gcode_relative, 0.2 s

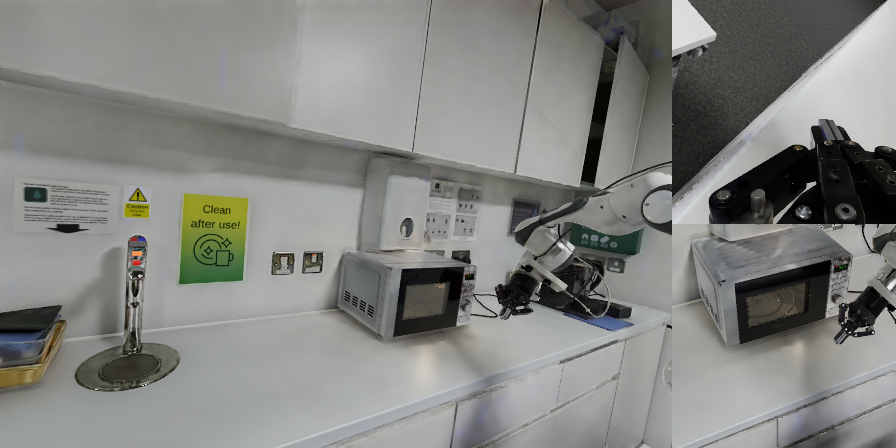R 433 19 165, -19 81 -56, 66 53 53, 0. Camera -116 964 474, 86 -51 -9, -50 -86 11

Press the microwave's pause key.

G91 G1 X26.7 Y-21.4 Z-8.4 A9.5 B3.8 C-13.6 S0.3
